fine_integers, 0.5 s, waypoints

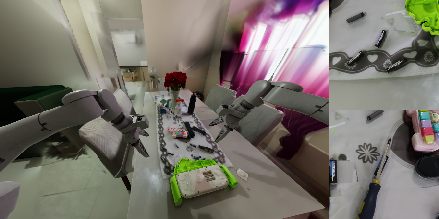R 487 -291 172, 17 35 -92, 98 -13 14, 119. L 399 130 174, 18 -35 -92, -98 -13 -14, 119. Base. Head 0 30. Camera 45 24 619, 86 0 -51, -1 -100 -2
48698,-29122,17232,-21870,-19681,-5565,11892,39865,13011,17353,21873,-19650,5620,11868,0,0,0,0,5241

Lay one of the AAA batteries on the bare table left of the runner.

48693,-29126,17225,-21884,-19673,-5541,11876,39862,13013,17348,21887,-19650,5638,11930,2278,914,-20,0,5241
